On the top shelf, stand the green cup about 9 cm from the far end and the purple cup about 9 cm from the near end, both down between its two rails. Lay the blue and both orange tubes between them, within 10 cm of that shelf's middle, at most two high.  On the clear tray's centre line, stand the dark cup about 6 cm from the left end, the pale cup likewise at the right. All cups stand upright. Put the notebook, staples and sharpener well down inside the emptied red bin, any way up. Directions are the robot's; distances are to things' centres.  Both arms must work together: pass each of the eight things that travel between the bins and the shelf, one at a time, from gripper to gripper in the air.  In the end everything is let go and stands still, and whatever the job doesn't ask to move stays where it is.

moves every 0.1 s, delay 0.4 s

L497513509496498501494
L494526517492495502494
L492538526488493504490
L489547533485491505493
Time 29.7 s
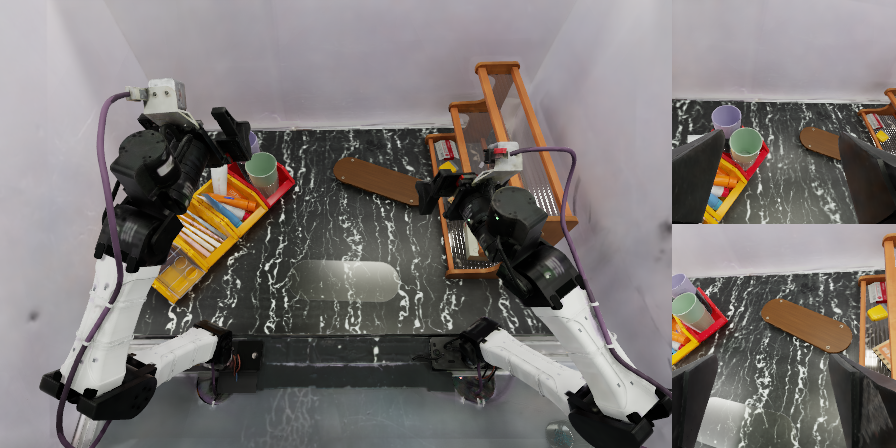C560 R549645359475514596595525521091 L448618372514502599597480487090

L489546533485491504490
L488542528487492503494
L487539525488492502491
L486533523490492500494
L486533525491492500490
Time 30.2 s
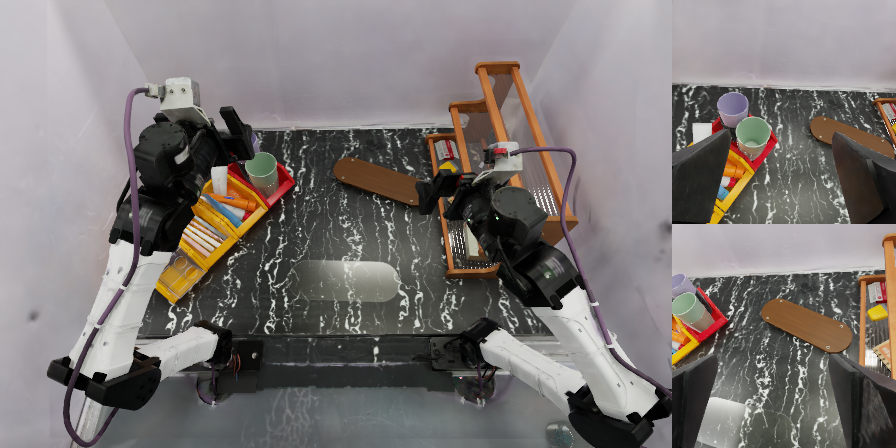C560 R549645359475514596595525521091 L448628379510513599598483493079

L487538527490492500494
L487538526490492500491
L487533525492492499495
L487532526493492498490
L486534527494492498493
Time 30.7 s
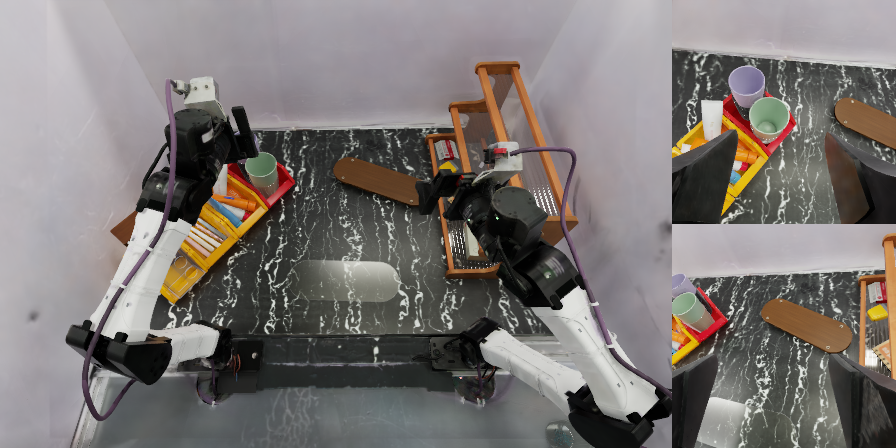C560 R549645359475514596595525521091 L445643389502528596599487501068

L486533528495492498491
L487531527496493498495
L487529528497493497491
L487529530498493497493
L487531531498493496491
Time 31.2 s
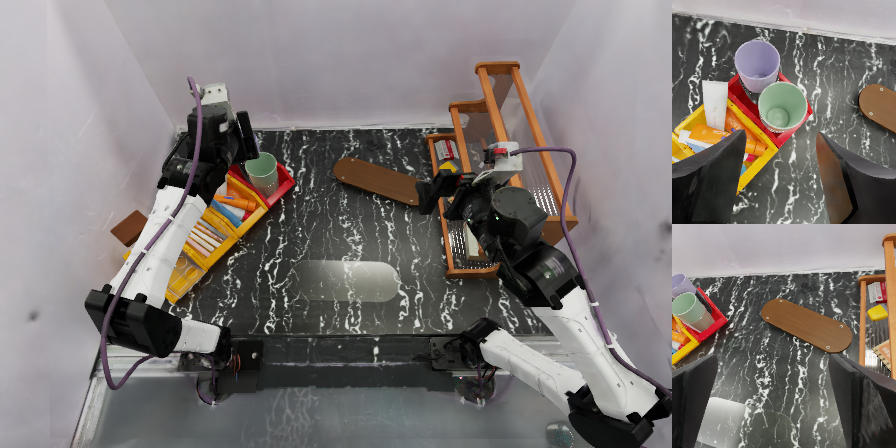C560 R549645359475514596595525521091 L442661399495544590599490511053

L488532530498493496495
L488534530499493495495
L488535531499493495500
L488530527499494496500
L490525522499495496500
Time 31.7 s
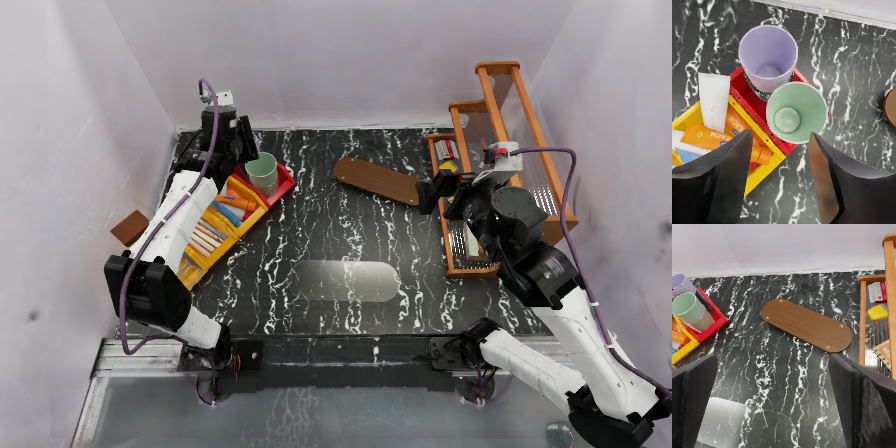C560 R549645359475514596595525521091 L438676408489553584598492518042

L493511515501497497500
L495498510504498497500
L496492508505498497500
L497492507505498497500
L496493506504498497500
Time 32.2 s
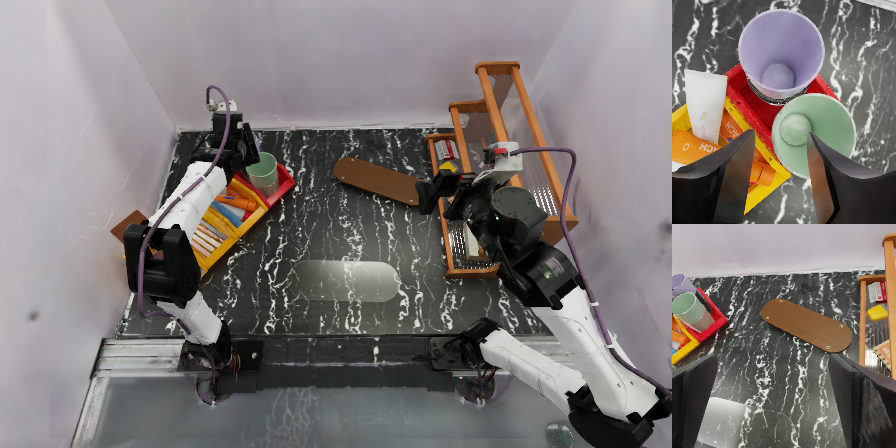C560 R549645359475514596595525521091 L435691416485560579597492525039

L496493505504498498500
L497494504503499498500
L498496503
L500497501
L501498500
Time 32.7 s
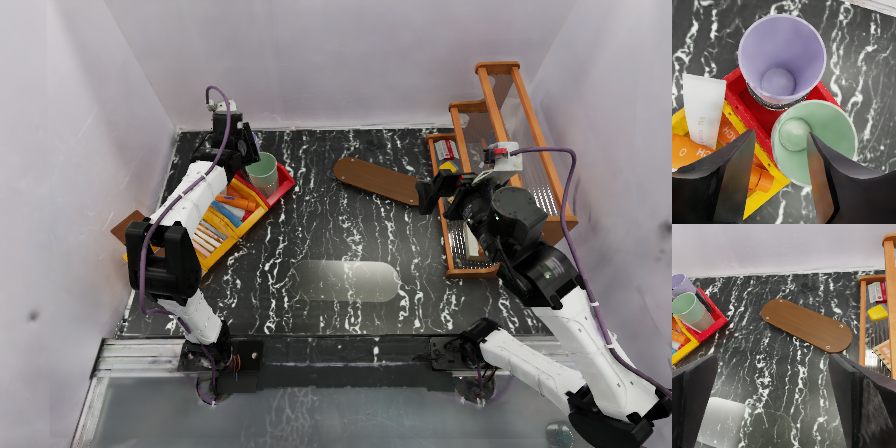C560 R549645359475514596595525521091 L434691417484559580596491526039

hold
hold
L501508501502500500500
L502516504503500500500
L502527503
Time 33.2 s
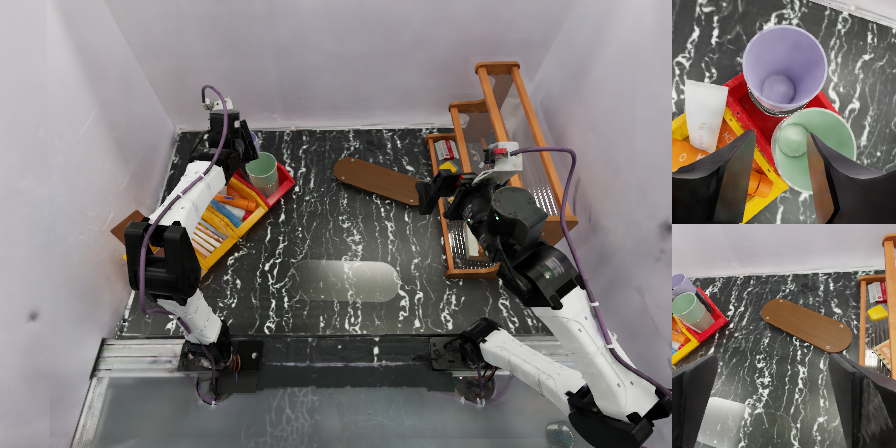C560 R549645359475514596595525521091 L433690418485557581596488526039

L502530503
L502529502501500500500
L502529501499500500500
L502520502
L502514502
L502508502
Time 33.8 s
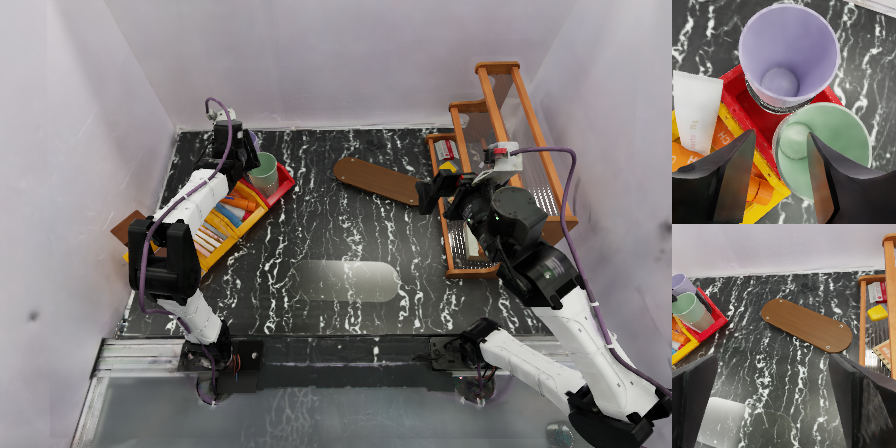C560 R549645359475514596595525521091 L433699418485557581596488526039

L502506501
L502507500
L501508500
L501508500
L502507499
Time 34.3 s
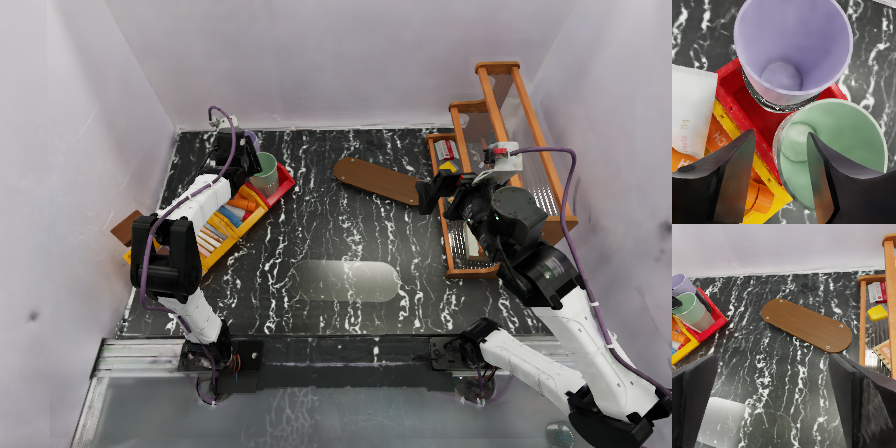C560 R549645359475514596595525521091 L433703418485556581596488527039

L502504499
hold
hold
hold
L500499500500500500462
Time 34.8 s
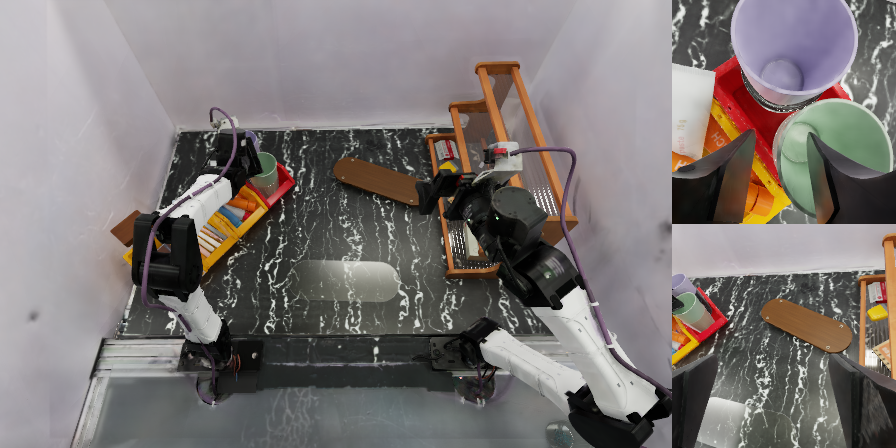C560 R549645359475514596595525521091 L433705418485557581596488527039

L500499500500500500462
L500499500500500500475
L500499500500500500493
L500499500500500500493
L500499500501500500493
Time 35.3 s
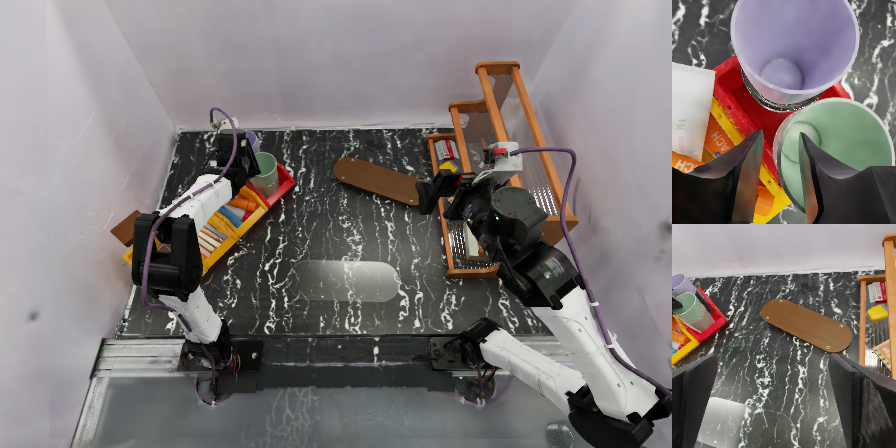C560 R549645359475514596595525521091 L433705418485557580596488527017

R489504506500494498500 L499488496498500500493
R479508512500487497500 L499477492496500501493
R472514521499484495500 L499459492495500501493
R469518526499482495500 L500442492497500500493
R468516525500481496500 L505428494500500498493
R470511522502481498500 L510423494502501495493
R471507520503480499500 L527429492504503492493
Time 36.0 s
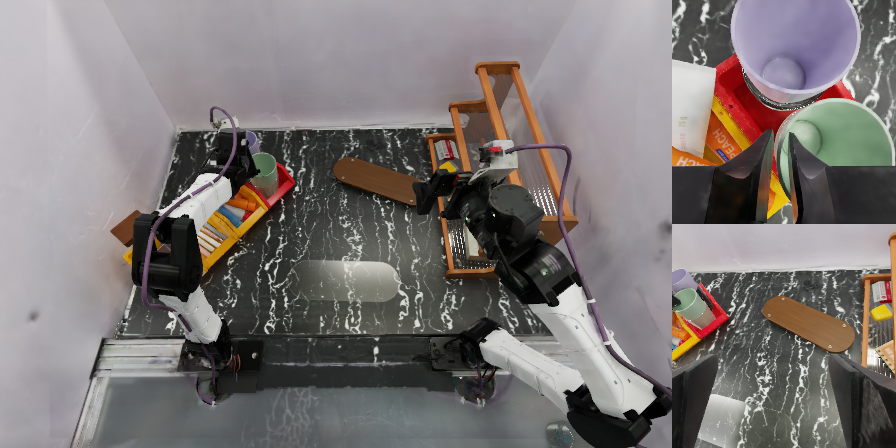C560 R547647361472516594594524524091 L433704417484560579596489527008

R471503519505479500500 L541439490505506489493
R471504520506479501500 L547458487503508490493
R471508521506478501500 L546468486501510492493
R473507519507478502500 L541470488502510495493
R474504518508478502500 L539470490502511497493
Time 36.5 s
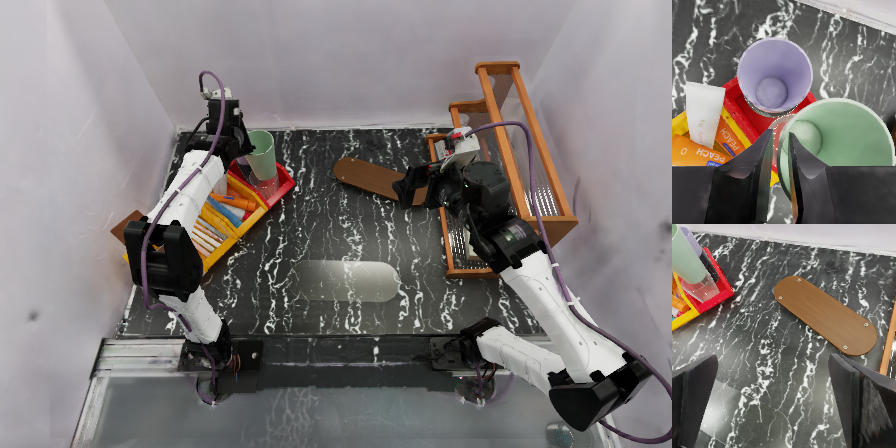C560 R538658371457526586590520539091 L437682419487559580595486527008

R474503517509477503500 L542474491502512498493
R474504517510476503500 L545478491502514500493
R476505516510477504500 L545484493501514501493
R478505514511478503500 L544489493501515503493
R478503512513478504500 L542489493501515504493
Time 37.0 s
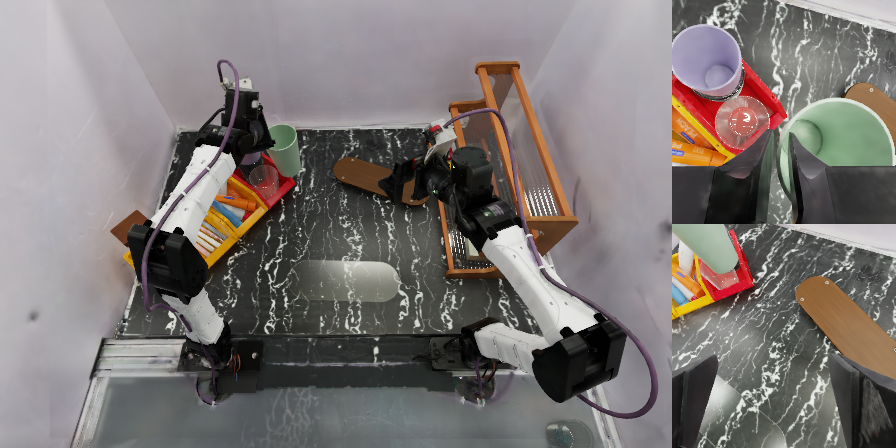C560 R530666380440527575580521556091 L454675415501560580597480514008

R478502512514477504500 L541488493502515505493
R480502511515477504500 L541486493503515505493
R482502510516478503500 L540486493504516505493
R482501509519477503500 L542487492505516505493
R480500509522476503500 L545487492505517505493
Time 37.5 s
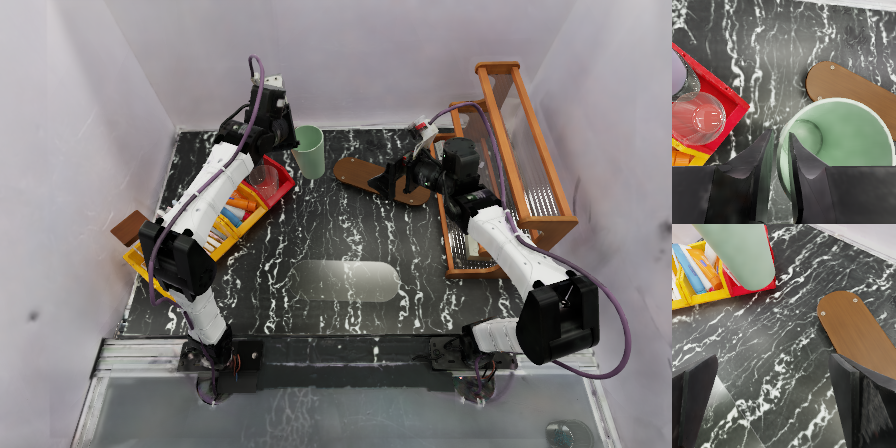C560 R523673388424522561565521573091 L471672412513560579598480499008

R482502510521477503500 L541487493505515504493
R484501510520480503500 L536487495505513503493
R488495509518485503500 L520488497504508502493
R491488509516488503500 L509488499504505501493
R494482506514492502500 L502487501503503501493
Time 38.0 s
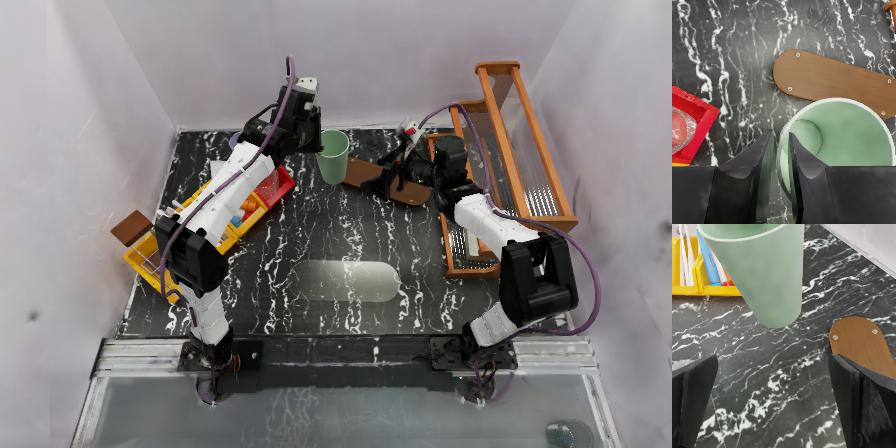C560 R516681393411514543545514588091 L488671409524559577597485481008

R496480505511494502500 L500487501503502500493
R498482503509496502500 L500487501503502500493
R499484502507497501500 L500488501503502500493
R500486503506498501500 L500489501503502500493
R500487503505498501500 L500491501
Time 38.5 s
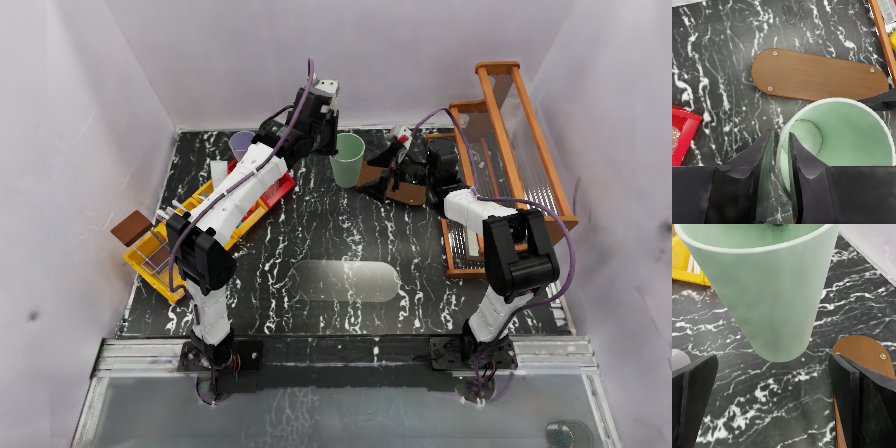C560 R513687396406509532532507594091 L496671407529559575595487473008

R500489502504498501500 L500495501
R500493501503499501500 L499497500
R500497500 L499498500
hold
hold
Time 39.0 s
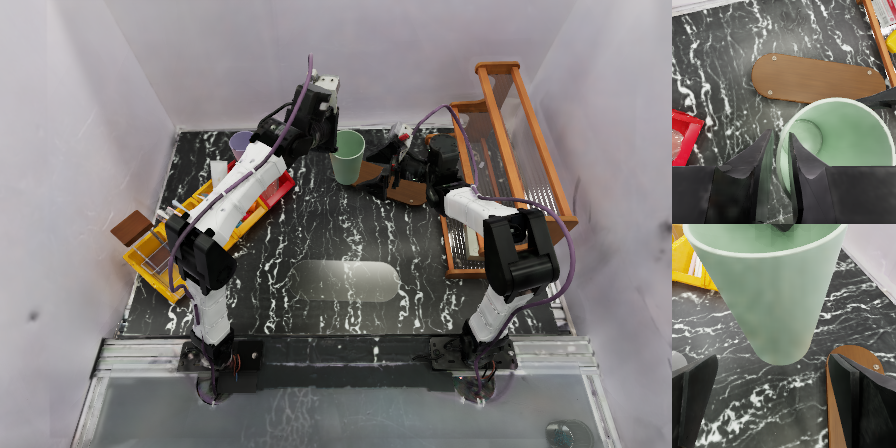C560 R512684396405507530530502595091 L496668408531558576595488471008

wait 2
R490501506501501499500
R479501512502502497500
R470500514503502497500
R465500513501502498500
R467503508499501498500
R471504507498501499500
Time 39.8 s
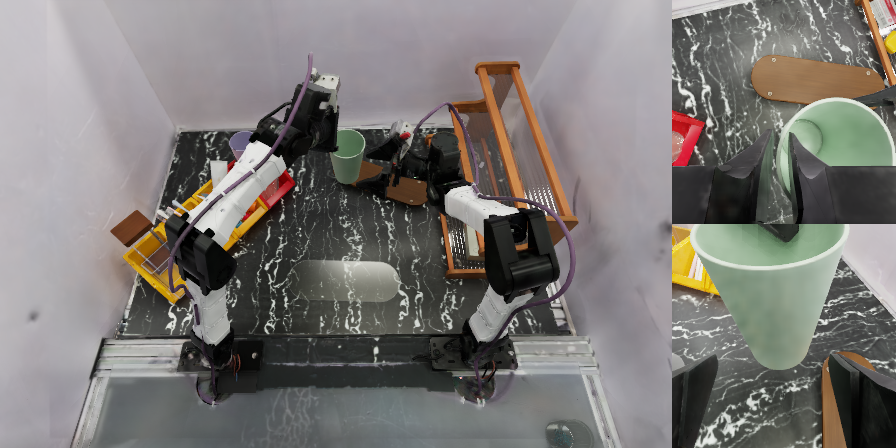C560 R512682397405505529529499596091 L496668408531557576595488470008

R481505505498502499460
R489505503498502499460
R495503501498502499460
R496503502498502499460
R496503502498502499460
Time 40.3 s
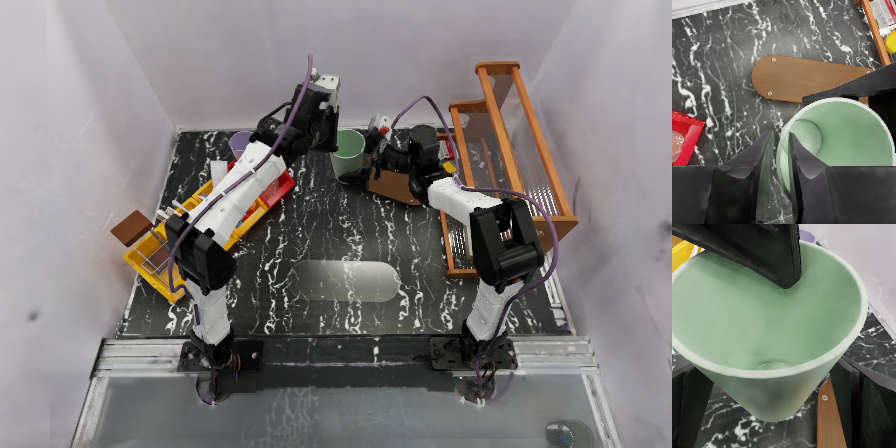C560 R501681401404505528528495596086 L496668408531557576595488470008

R496503502498502499460
R497503502498502499490
R498503502
R498502502 L502499499501500500519
R499502502 L502499499501500500519
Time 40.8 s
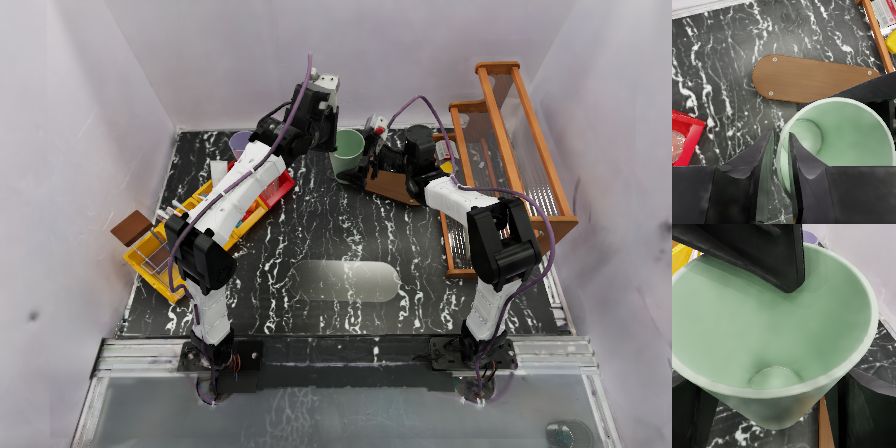C560 R499681401404505527527495596075 L496668408531557576595488470008

R499501502 L503499499501500499517
R501498499 L502500499
R502494498
R501492497503498501490
R501492497503497501490
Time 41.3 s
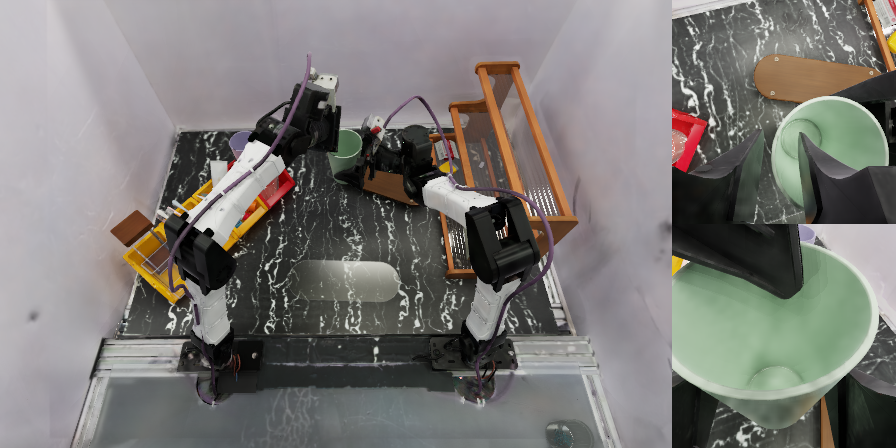C560 R498682402405507530530497595075 L495668408531558576595488471024

R501493497503497501490 L499486500503499500500
R501493497502498501490 L498473500506499499500
R500493497502498501490 L497455500512499497500
R500493499 L495440500517499495500
R513488505492504504490 L476453508513498497500
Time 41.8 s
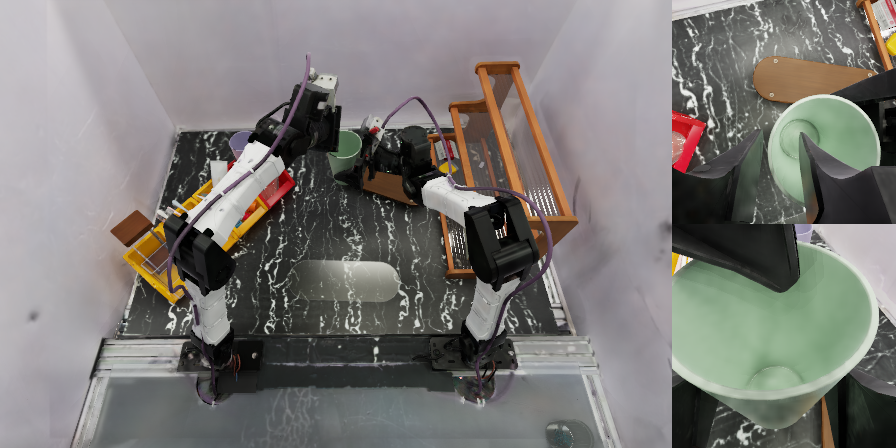C560 R498684402405509531531498595075 L495668408531557576595488471026

R525483511482509506490 L459470519508497499500
R544473521474515509490 L452492526502497503500
R558464527470520510490 L449508530499497505500
R558460526474520510490 L455516526497499506500
R552462522478519508490 L461521523495502506500
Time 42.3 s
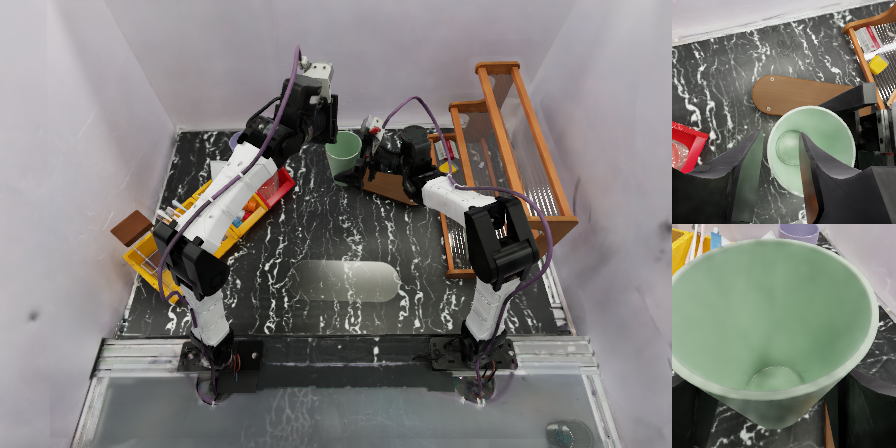C560 R498683401405508529529499596075 L495657407533548581594486470026

R543471518482518507490 L463526523494502507500
R539479517484517505490 L463530523493502507500
R542480519486519504490 L464536524493502507506
R548476522488521503490 L464538524492503507506
R549474522491522503490 L461539523492503506506
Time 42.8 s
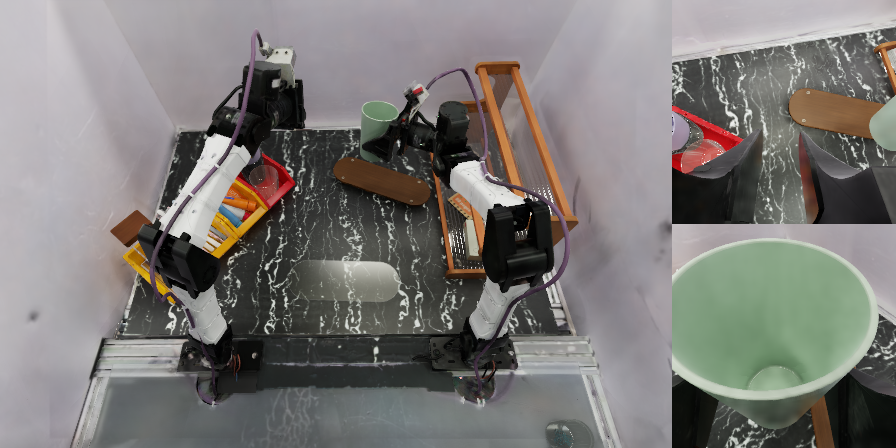C560 R519669414412506548548525584075 L474654417526546585596487477026

R546475519493521502490 L460541524492503506500
R546476518495522501490 L462541523493503505500
R549474519496523500490 L465540522493504504500
R549474519498523500490 L464540523494504503500
R548476518499523499490 L462540525495504503500
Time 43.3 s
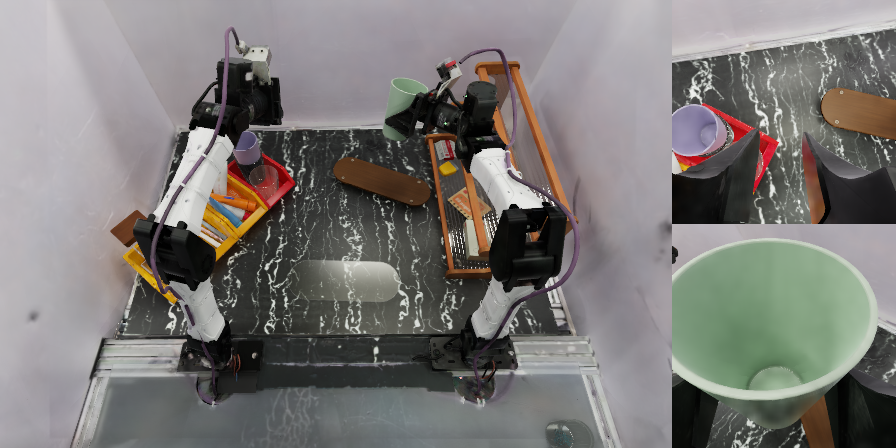C560 R535660422423508564562534570075 L459660424522550584597490480032

R551479519500524498490 L460539525496504502505
R554480520500525498490 L461538524497504502505
R554480520501525497490 L460539524497505502505
R553485520501524496490 L458541524498505501500
R555493523500525495490 L461540521497504501500
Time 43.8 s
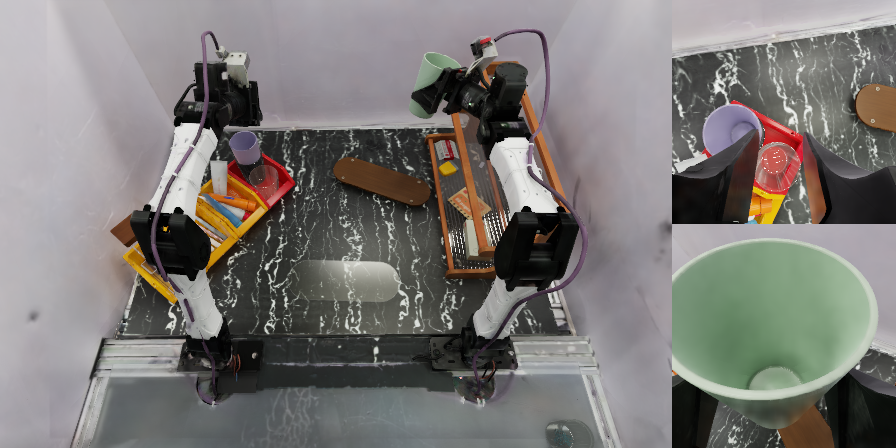C560 R551649429440507580577533555075 L444668430520554582598491482033

R558499526499526494490 L465537517497502501500
R559506528499526493490 L480528512497503501500
R559511526498525492490 L492522508498504501500
R563517526498525489490 L498518506498504501500
R569518528499526486490 L498517505498504501500
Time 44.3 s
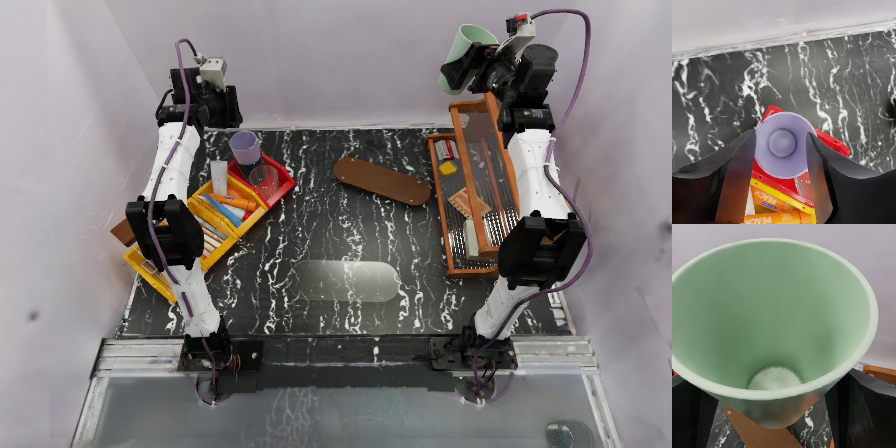C560 R568636434461502592589526537075 L428677437520555581598491483037

R570523528498525484490 L498518505497503501500
R568528527497524484490 L498519504496503501500
R554529522496519487490 L497518504496502501500
R541527517496514490490 L497512502
R526518511498509494490 L497502500
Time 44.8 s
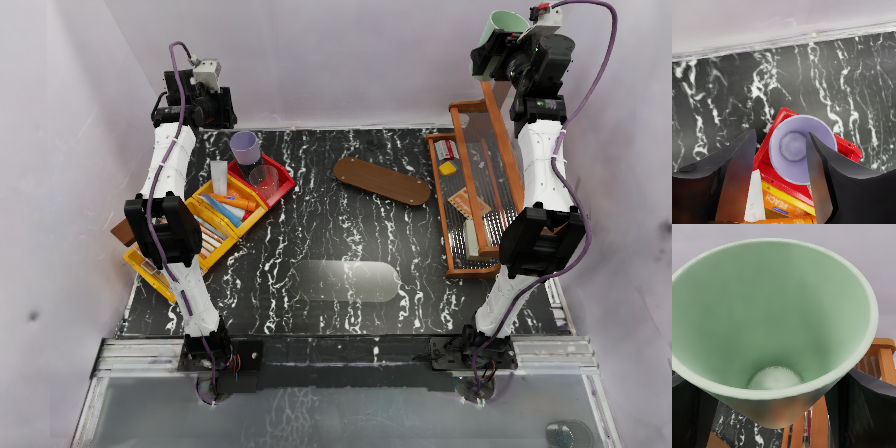C560 R588634443486501599598515513075 L425679439520554582598491482037

R517510507499507496490 L498494499
R512505505500505498490 L499492499
R510504504500505498490 L500492499
R509505504500504499490 L500495498
R509505504500504499490 L500498498
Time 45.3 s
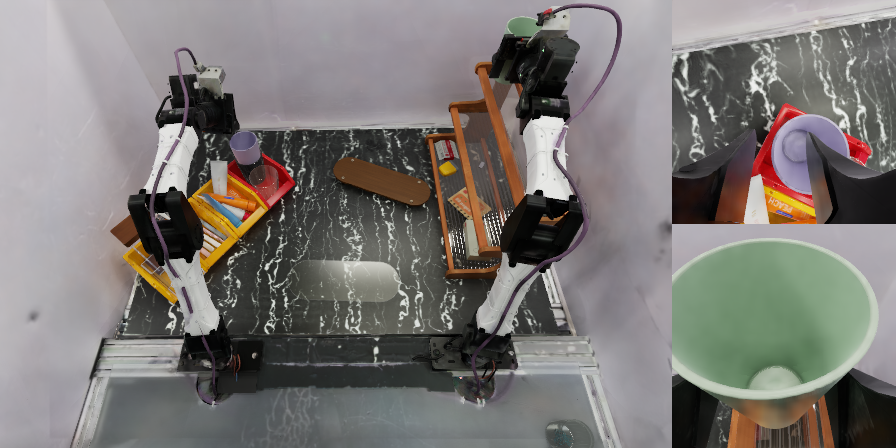C560 R603642449502505600600502498075 L425686440521558579598491480037

R508505504500503499490 L500499498
R506505504 L500499499
R504503503 L500498499
R502499501 L500498499
R500496499 L500498499
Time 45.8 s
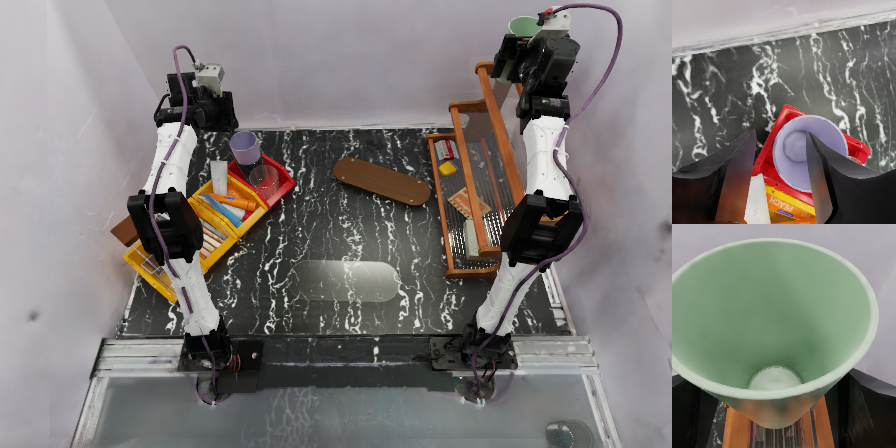C560 R604642449504505600600501496075 L424684440521557579598491480037

R499495499 L500498499
R499497499
R499498499 L500498499
R499498499 L500498499
R499498499
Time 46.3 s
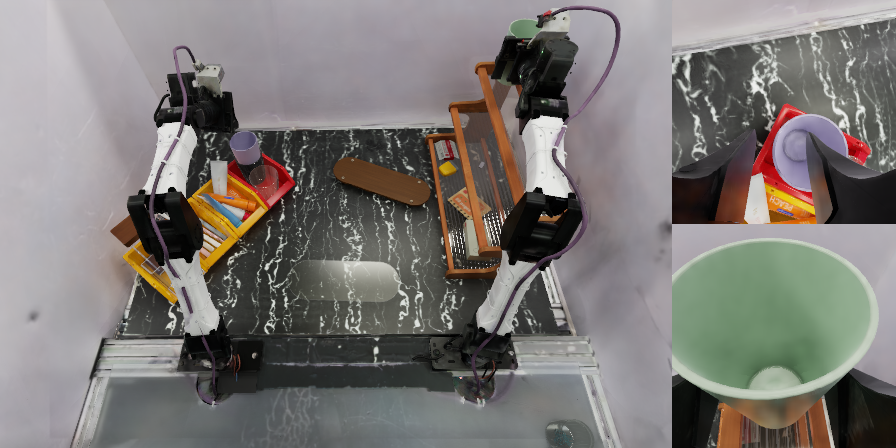C560 R606644450507506600600500493075 L424684440521558579598491480037

R499499499
hold
hold
hold
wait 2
L500502501
